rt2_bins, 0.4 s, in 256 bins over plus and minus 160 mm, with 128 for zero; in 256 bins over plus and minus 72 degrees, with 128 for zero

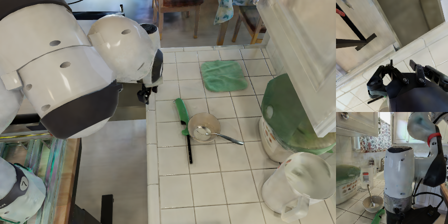R 410 376 46, -1 3 -100, 57 82 2, 64. Camera 416 -238 834, 6 56 -83, 99 -11 0

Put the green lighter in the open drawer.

0 194 99 137 128 128 71 67
